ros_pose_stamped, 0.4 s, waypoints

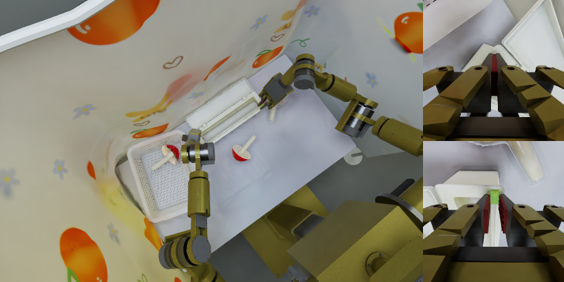R 572 -186 95, 2 31 -95, -100 5 -1, 11. L 642 128 93, 22 -26 -94, 61 -72 34, 0. Camera 437 210 1334, 12 -9 -99, -62 -79 0
right_pose: {position: {x: 0.5720, y: -0.1856, z: 0.0948}, orientation: {x: -0.681, y: 0.715, z: 0.107, w: 0.117}}
right_gripper: {position: 0.0114}
left_pose: {position: {x: 0.6420, y: 0.1276, z: 0.0928}, orientation: {x: 0.924, y: 0.339, z: 0.061, w: 0.164}}
left_gripper: {position: 0.0000}

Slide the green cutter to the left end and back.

right_pose: {position: {x: 0.5719, y: -0.1796, z: 0.0947}, orientation: {x: -0.681, y: 0.715, z: 0.107, w: 0.118}}
right_gripper: {position: 0.0069}
left_pose: {position: {x: 0.6420, y: 0.1276, z: 0.0928}, orientation: {x: 0.925, y: 0.338, z: 0.061, w: 0.164}}
